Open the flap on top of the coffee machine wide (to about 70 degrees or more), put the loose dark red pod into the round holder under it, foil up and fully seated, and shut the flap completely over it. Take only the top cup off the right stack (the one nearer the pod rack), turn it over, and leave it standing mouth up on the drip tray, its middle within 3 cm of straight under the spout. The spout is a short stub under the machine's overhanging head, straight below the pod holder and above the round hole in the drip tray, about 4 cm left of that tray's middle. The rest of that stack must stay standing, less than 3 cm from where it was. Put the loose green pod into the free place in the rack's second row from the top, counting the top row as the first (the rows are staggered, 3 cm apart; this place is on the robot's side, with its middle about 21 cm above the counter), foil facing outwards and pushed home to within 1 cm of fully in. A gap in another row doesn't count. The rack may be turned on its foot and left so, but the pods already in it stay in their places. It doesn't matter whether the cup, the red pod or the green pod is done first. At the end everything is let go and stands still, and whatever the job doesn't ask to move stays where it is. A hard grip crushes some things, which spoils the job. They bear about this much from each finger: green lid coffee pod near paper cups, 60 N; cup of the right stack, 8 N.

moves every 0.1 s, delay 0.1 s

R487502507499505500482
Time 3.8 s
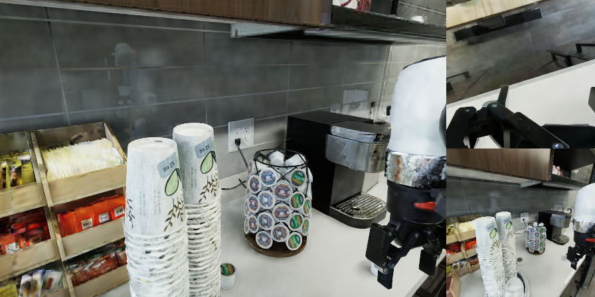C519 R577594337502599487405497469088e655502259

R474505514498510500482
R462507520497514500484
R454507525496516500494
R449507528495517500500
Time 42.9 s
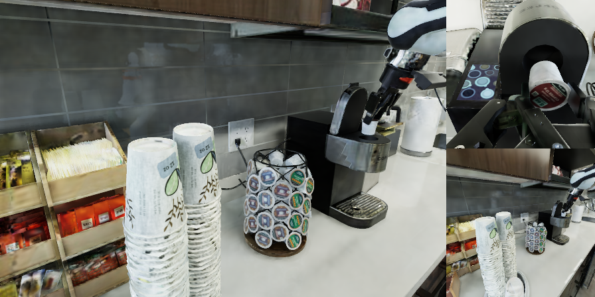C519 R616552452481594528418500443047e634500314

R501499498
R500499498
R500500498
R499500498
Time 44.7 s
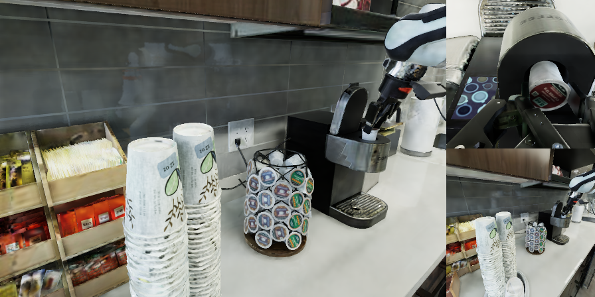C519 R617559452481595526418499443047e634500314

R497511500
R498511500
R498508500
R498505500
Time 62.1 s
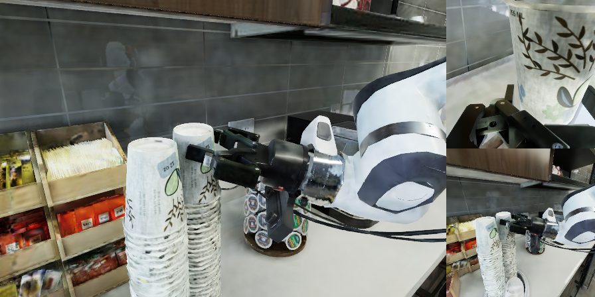C519 R489534349404474509488509401077e630497273

R497502500
R499501500
hold
hold
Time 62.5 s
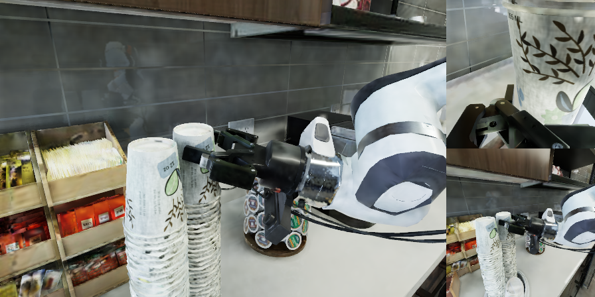C519 R488534349404475511486509401077e629497273

hold
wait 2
R500500499500500500491
R500500499500500500491
R500503499500500500493
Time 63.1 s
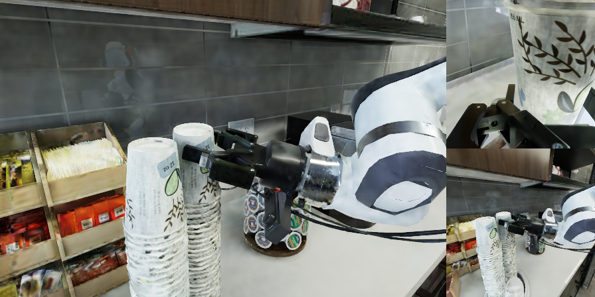C519 R488534349404475511486509401071e629497273

R500506499
R500510500
R500514501
R501517501
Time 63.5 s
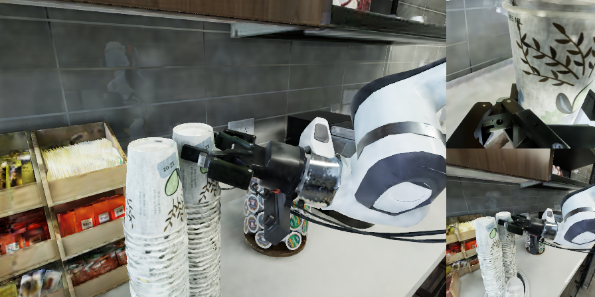C519 R487535349404475512486509401067e629497273

R501518501e492500504
R501517500e492501503
R502517500
R503516500
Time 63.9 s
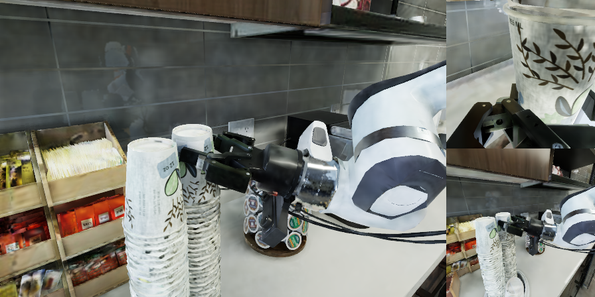C519 R487536350404474512485509402068e628497273

R503515499
R503506498
R504497497
R504487496
R504479496
R504464494
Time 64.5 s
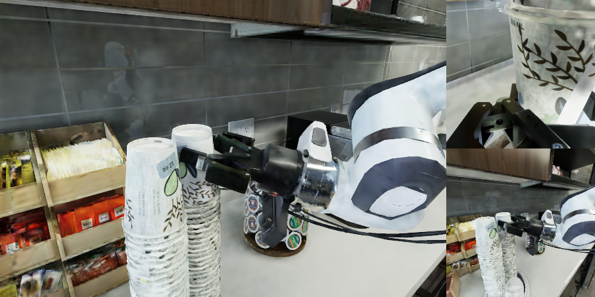C519 R487536350404474512485510402068e628497272

R504451493
R507439492499498503500
R510432490500497505500
R516431489501497512500
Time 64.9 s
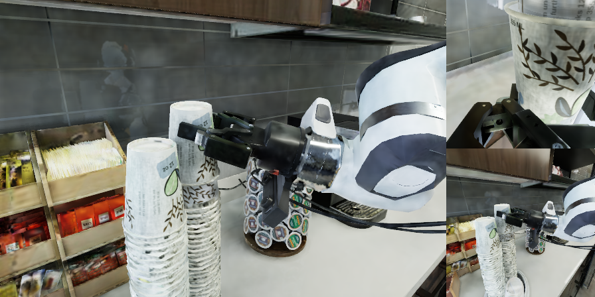C519 R487524349405472512484510402068e630498267

R521432488501496518500
R518451490500496515500
R513471493499497510500
R510486495499497506500
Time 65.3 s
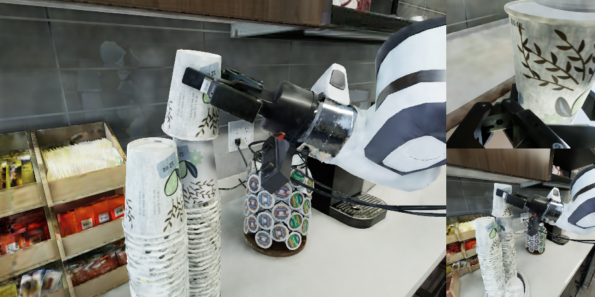C519 R490507347409461510484510402068e632500263

R508491495499497504500
R508493495499497503500
R508494495499497503500
R507495496499498502500
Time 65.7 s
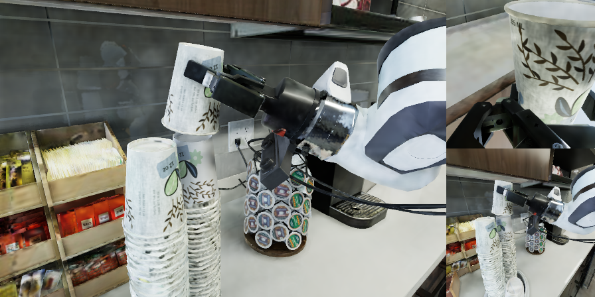C519 R491506347410458510485510402068e633500262

R505497496
R503498496
R501499497
hold
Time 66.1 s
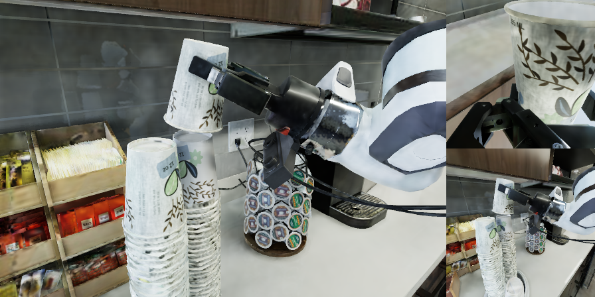C519 R493505346410457509486509401068e634500262

hold
hold
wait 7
R512499505492498499500
R526498509484496499500
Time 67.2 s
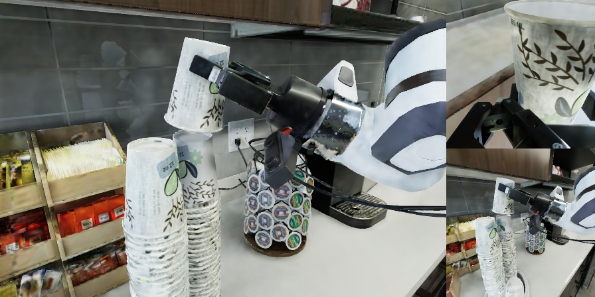C519 R493504346410457509487508401068e634500261

R539498513477495498500
R547498512475495498500
R537498505482497498500
R538501504482497498500
